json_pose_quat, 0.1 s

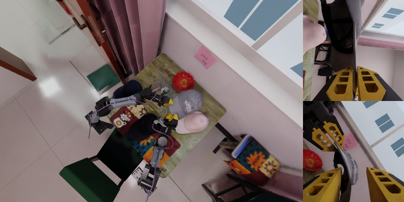R 478 -101 289, 88 36 31, -8 -53 84, 41. L 524 -35 284, 45 -89 5, 12 12 99, 4. Camera 275 -113 1256, 16 18 -97, 73 -68 -1
{"right": {"position": [0.478, -0.101, 0.289], "rotation": [0.277, 0.432, 0.396, 0.761], "gripper": 0.041}, "left": {"position": [0.524, -0.035, 0.284], "rotation": [0.716, 0.655, 0.213, 0.113], "gripper": 0.004}}

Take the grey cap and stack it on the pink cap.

{"right": {"position": [0.489, -0.097, 0.280], "rotation": [0.276, 0.447, 0.408, 0.747], "gripper": 0.042}, "left": {"position": [0.524, -0.035, 0.282], "rotation": [0.714, 0.656, 0.219, 0.113], "gripper": 0.000}}
